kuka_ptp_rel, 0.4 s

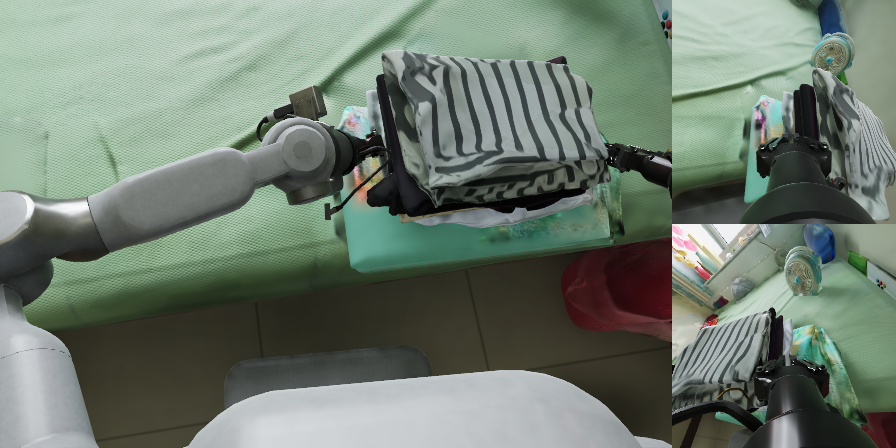R joints -69 10 13 78 95 -27 -27, 498 -480 232, 63 42 -65, 5 -86 -51, 9. L joints -7 -67 59 -94 -141 3 -50, 517 -123 236, 37 -46 -81, 4 -86 50, 10. Camera 116 -14 1152, 29 -2 -96, -8 -100 0

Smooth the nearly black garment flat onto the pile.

R: PTP_REL {A1 4.25, A2 5.00, A3 -2.50, A4 -5.01, A5 -5.89, A6 -0.51, A7 -2.72}
R: GRIP(0.0)
L: PTP_REL {A1 2.22, A2 -1.00, A3 1.60, A4 2.97, A5 2.15, A6 -0.04, A7 2.98}
L: GRIP(0.0)
